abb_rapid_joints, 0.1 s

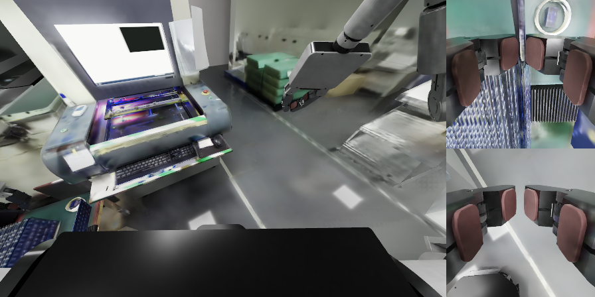R joints 11 64 45 -83 64 125 47, 593 -324 551, 47 -5 -88, -12 -99 -1, 23. L joints -124 6 150 -62 -108 69 13, 276 985 188, 1 1 -100, 36 -93 0, 17. Torso joints 75. Base. Camera 59 -2 858, 67 -2 -74, -1 -100 1
T_ROB_R: MoveAbsJ [11.1,64.2,45.3,-82.6,64.2,125.5,46.7], vmax, fine, tool0;
T_ROB_R: g_MoveTo 22.5;
T_ROB_L: MoveAbsJ [-124.3,5.6,150.3,-61.7,-107.5,69.3,12.6], vmax, fine, tool0;
T_ROB_L: g_MoveTo 16.7;
Set_torso [74.9];
Set_base [0.0,0.0,0.0];

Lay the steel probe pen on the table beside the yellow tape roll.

T_ROB_R: g_MoveTo 22.6;
T_ROB_L: MoveAbsJ [-122.6,1.7,151.7,-56.5,-108.9,66.5,14.9], vmax, fine, tool0;
T_ROB_L: g_MoveTo 16.4;
